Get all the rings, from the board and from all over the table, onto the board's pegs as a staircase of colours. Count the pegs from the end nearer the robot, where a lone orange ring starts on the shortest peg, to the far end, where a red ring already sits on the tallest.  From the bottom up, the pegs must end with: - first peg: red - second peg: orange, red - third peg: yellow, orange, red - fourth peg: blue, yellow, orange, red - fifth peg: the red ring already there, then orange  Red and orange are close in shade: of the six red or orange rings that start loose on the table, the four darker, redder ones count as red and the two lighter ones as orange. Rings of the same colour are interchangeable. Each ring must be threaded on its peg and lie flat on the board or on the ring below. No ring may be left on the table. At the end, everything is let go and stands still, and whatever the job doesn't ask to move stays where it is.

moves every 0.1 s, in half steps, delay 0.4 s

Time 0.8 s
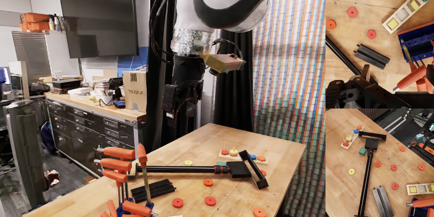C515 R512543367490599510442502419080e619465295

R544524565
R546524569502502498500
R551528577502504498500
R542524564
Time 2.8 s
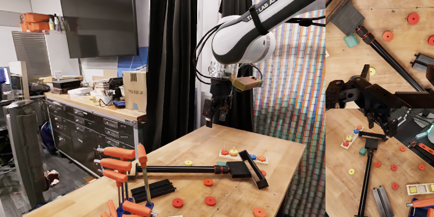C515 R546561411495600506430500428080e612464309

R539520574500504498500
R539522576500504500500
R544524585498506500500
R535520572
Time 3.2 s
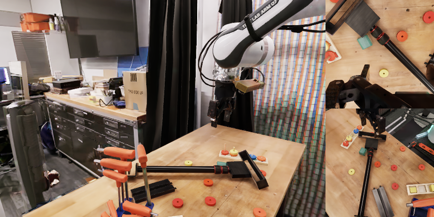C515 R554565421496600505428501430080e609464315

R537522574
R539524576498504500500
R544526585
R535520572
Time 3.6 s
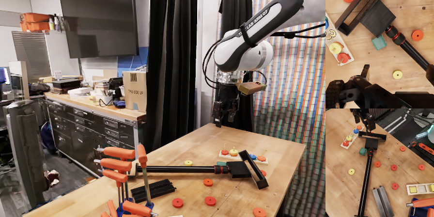C515 R561569430498600504426501433080e605465322

R537524574500504500500
R539528576500504500500
R544532583498504500500
R535526572
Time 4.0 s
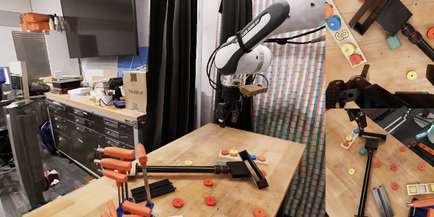C515 R568572439499600503424501434080e602467329

R537530574498504500500
R537534574
R541536574498504500500
R534530564
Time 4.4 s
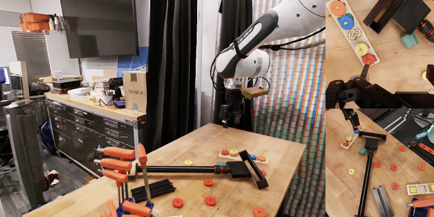C515 R574577448499600502423501437080e599470336

R529532555
R520530546498502502500
R516528542
R514524538
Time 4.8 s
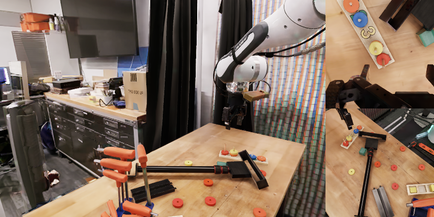C515 R580582457500600501421501439080e597474344

R513520531
R509514527
R504512520502500502500
R502512518
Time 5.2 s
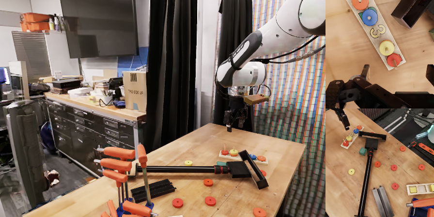C515 R584587462501600500420500440080e595478350

R500514516
R501516514
R501514514
R501510514
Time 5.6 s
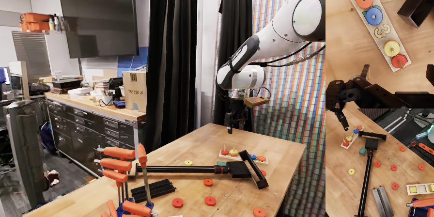C515 R585590464501600499420500440080e595480353

R501504512
R499500512
R499498512
R499498512
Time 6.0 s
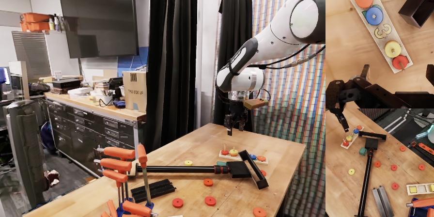C515 R585592464501600499420500440080e594480354

R501498510
R501500508
R499500506
R498502502
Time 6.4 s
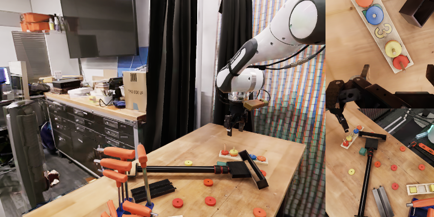C515 R585593465501600500420500440080e594481355

hold
hold
hold
hold
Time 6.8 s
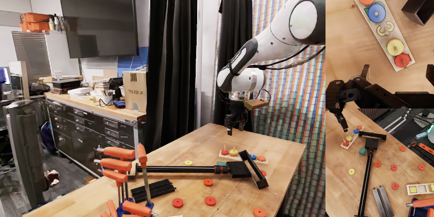C515 R586592466500600500420500440080e594481355

hold
R498516496498502500478
R497532490498502500478
R497558486498502500480
R498572484500502498490
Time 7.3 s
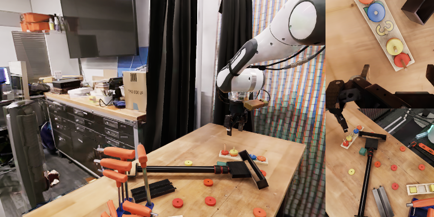C515 R585593466500600500420500440080e594481355

R500574482
R500552484
R501540486
R501530488
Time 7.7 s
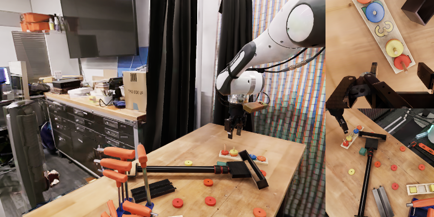C515 R585597465500600500420500440058e593482356

R501528488
R501528488
R501526488
R501518490
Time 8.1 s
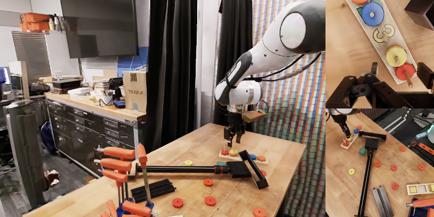C515 R585606465501600500420500441058e592485359

R501516490
R501516490
R501518490
R501518490
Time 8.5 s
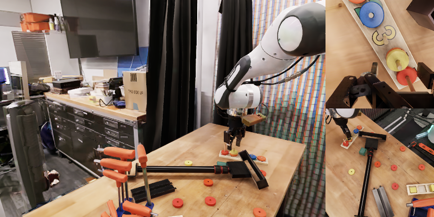C515 R585610464501600500419500441058e592486361

R501512490
R501508490
R501502490
R501500490
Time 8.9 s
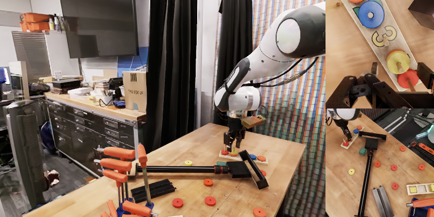C515 R585612464501600500419500441058e591487361

R501500490
R501500490
R501500490
R501498490
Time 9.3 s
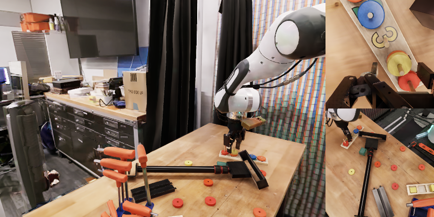C515 R585614464501600500419500441058e591488362

R501496492
R501494494
R498494496
R498494496
R498496498
hold
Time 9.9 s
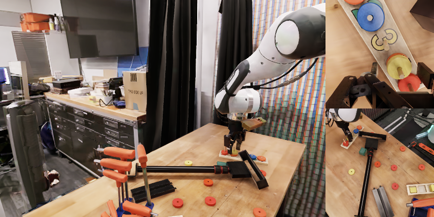C515 R585614464501600500419500441058e591488362

hold
hold
hold
R500502500500500500460
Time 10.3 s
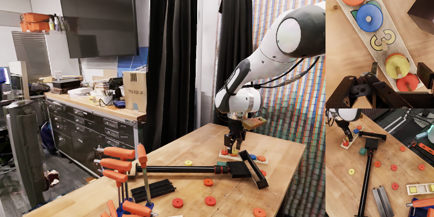C515 R585613463500600500419500441058e591487361

R500502500500500500460
R500502500500500500460
R500500502500500500460
R500500502500500500464
R500500502500500500465
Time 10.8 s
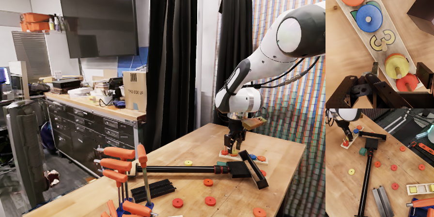C515 R585613463500600500419500441051e591487361

R500500502500500500465
R500500502500500500465
hold
hold
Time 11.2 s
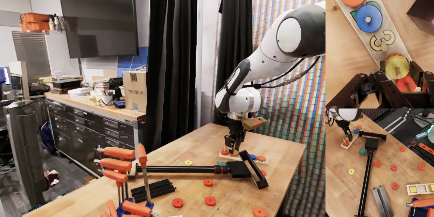C515 R585613463500600500419500441036e592487361

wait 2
R500488496
R503474492
R503460492
R503450490
R505446486
R508444483
R529448475
R547454470494502495490
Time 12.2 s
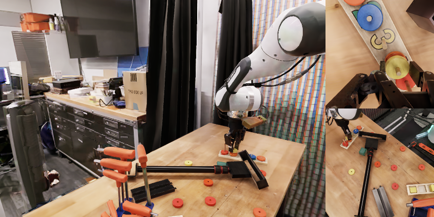C515 R584611464499600501419500441036e592486360

R549466469494502495490
R547490468494502495490
R541508470496502496490
R537518473496502496490
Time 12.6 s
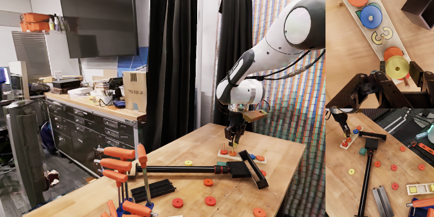C515 R585604464498600502419500441036e593483357

R532520479
R527516487
R521516492
R515516495
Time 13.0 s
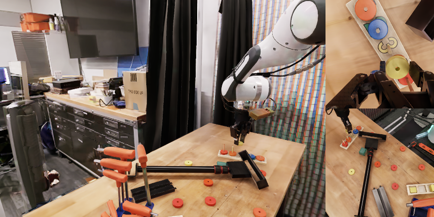C515 R590602461498600501418499443036e595481355

R512518497
R510520499
R510518501
R508514501
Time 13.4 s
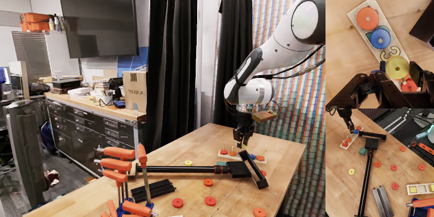C515 R593604459499600500418499443036e596481355

R508510503
R506508503
R506506503
R506506503
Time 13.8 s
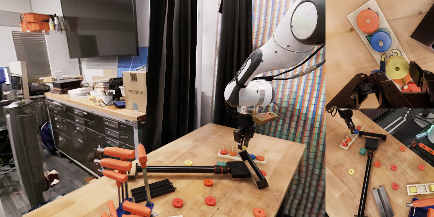C515 R593606459499600500418499443036e596481356

R506506501
R506506501
R504504500
hold
hold
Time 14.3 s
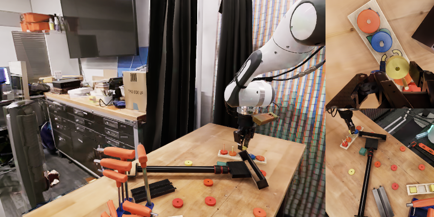C515 R593607459499600500418499443036e596481356

hold
hold
R496498504
R491498505
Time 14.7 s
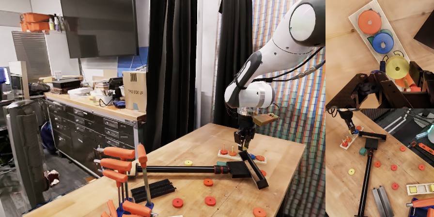C515 R594608459500600500418500443036e596482356

R491500505
R493500505
R495500506
R497502506
R497502506
R497504506
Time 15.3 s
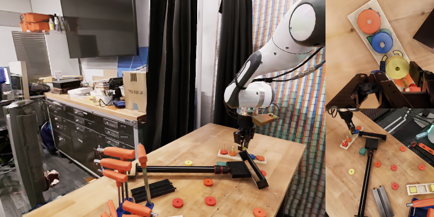C515 R593608459500600500418500442036e596482356

R499504506
R499504506
R500504504
R500504504
R498502504
R498502504
R498502504
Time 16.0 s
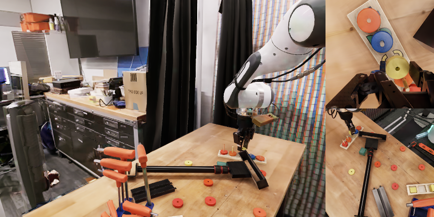C515 R593608459500600500418500442036e595482357

R500502504
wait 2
R502502500
R500500498
hold
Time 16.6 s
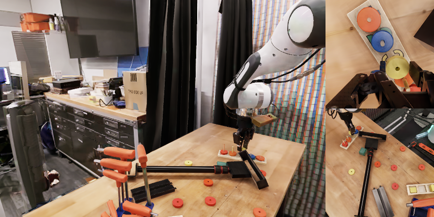C515 R593609459500600500418500442036e595482357

R498500498
R498500500
hold
hold
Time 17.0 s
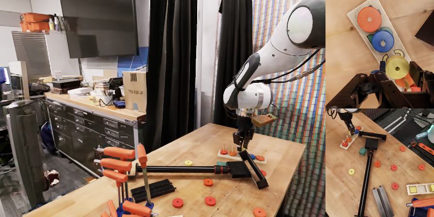C515 R593609460500600500418500442036e595483357

R498500502
R498502502
R500502502
R502502500
R502502498
R500502498
R498504500
R498506500
R500506500
R500506500
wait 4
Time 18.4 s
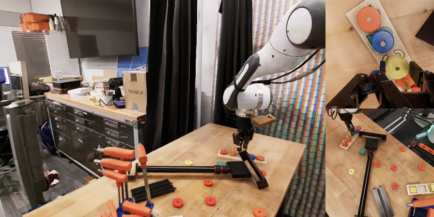C515 R593610460500600500418500443036e595483358

R500508498
R502516498
R502522496
R502520496
R503520494
R503518494
R503520494
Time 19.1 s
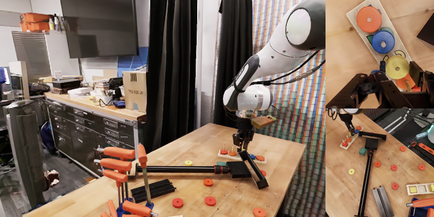C515 R593611460500600500418500443036e595483358

R503518492
R503512492
R501506492
R501502492
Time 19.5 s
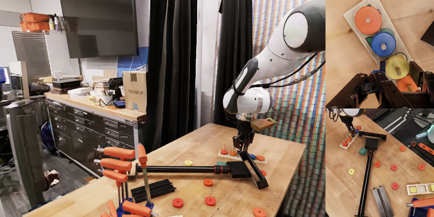C515 R594614460501600500418501443036e595485360

R501500494
R501500492
R501500494
R501500492
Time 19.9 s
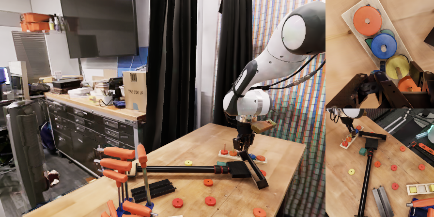C515 R594616460501600500417501444036e594485361

R501500492
R501500492
R501500492
R501500494
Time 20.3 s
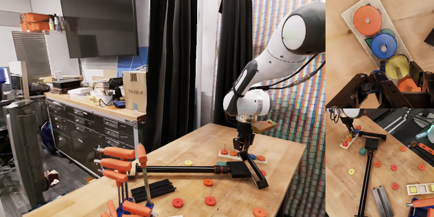C515 R594616460500600500418500443036e594485360

R500500496
hold
hold
hold
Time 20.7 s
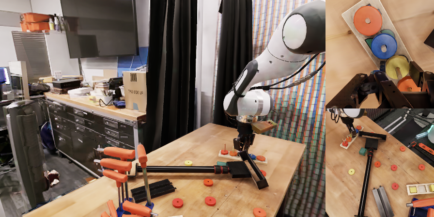C515 R594616459500600501418500443036e595485360

R500500500498502500522
R500500500498502500522
R500498500498502500522
R500498500500502500516
R498478504500500500507
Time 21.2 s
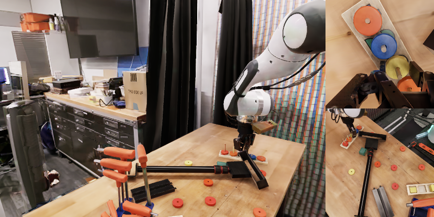C515 R594616459500600500418500443036e595485360

R497460506
R474452516500494500500
R459452524500490498500
R451460529500488498500
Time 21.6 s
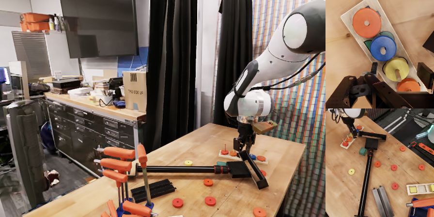C515 R594616458500600500418500443058e595485360

R461476524500490496500
R476498522498492496500
R486516519498494496500
R492524519499494494500
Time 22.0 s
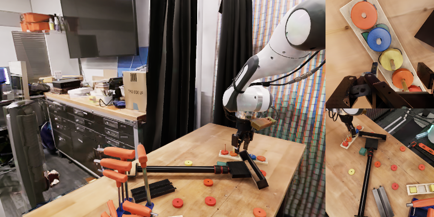C515 R591611460498600500419499441058e595484358

R492528521499494494500
R494526524500494496500
R496524524502496496500
R500524524502496496500
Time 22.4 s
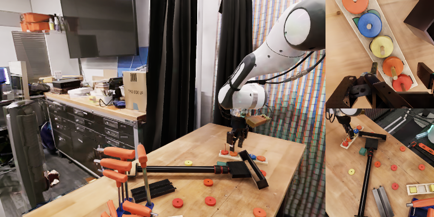C515 R586609461498600500421498439058e594484358

R502524524
R502520524
R499516526504496496500
R499510526
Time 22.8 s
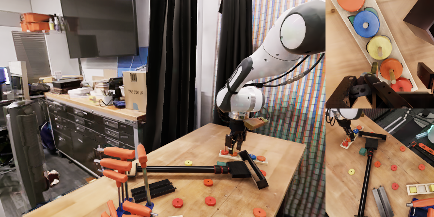C515 R585613460498600498422498438058e593486360

R499506526
R502506524
R502506524
R502506520
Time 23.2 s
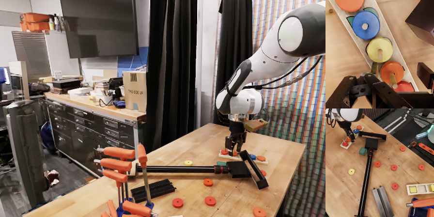C515 R585615460499600498422498438058e592487361

R503506514
R501504508
hold
hold
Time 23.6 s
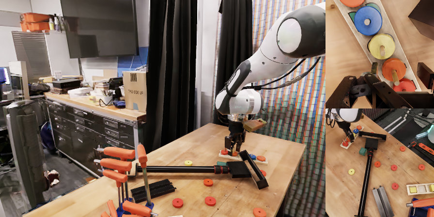C515 R585615462499600499422499437058e592487362

hold
R500498496
R500498496
R500498496
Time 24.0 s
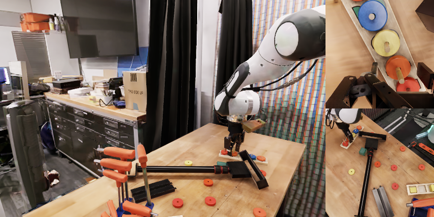C515 R585617464500600500423500436058e592489363

R500498496
R500498496
R500498496
R500498496
R500498496
R500498496
R500498496
R500498496
R500498496
R500498496
R500498496
R498498498
hold
R498498500500502500460
R500500500500502500460
R500500500500502500460
R500500500500502500460
R500500500500502500464
R500502500500502500465
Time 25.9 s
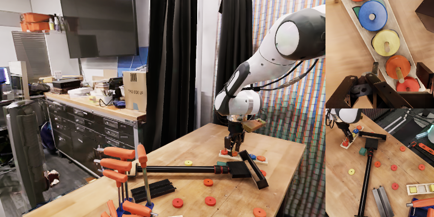C515 R585616464500600500423500436051e592488363

R500502500500502500465
R500500500500500500465
hold
hold
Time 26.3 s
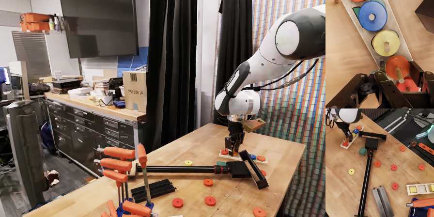C515 R585616464500600500423500436036e592488363

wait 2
R500486496
R501470492
R501456492
R501446490
R501444490
R503444488
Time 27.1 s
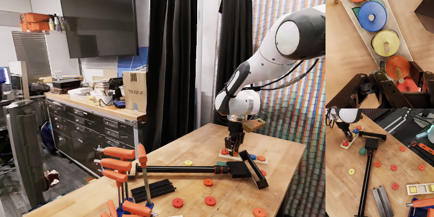C515 R585616464500600500423500437036e592488363

R518444484496502500490
R534444477496504498490
R545470476496506498490
R547492474496506498490
